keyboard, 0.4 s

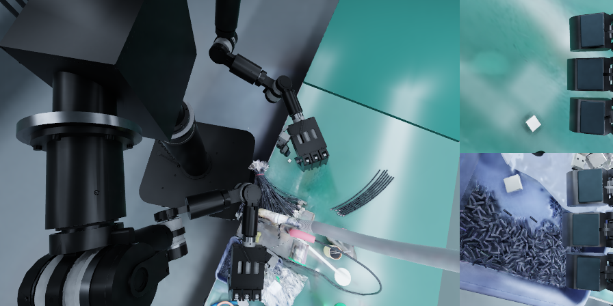R 81 875 -148, -3 99 14, 67 -9 73, 27, tips -111 -69 128, -99 -99 125, -75 -117 125, -52 -136 119. L 261 849 266, 2 99 12, 83 5 -55, 29, tips -112 68 129, -100 102 127, -77 121 127, -53 138 119. Base. Camera 920, 0 95 32, 100 0 0

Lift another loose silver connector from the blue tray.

R> a37 f18 w20 k3 e10 j10 x1 L> x1
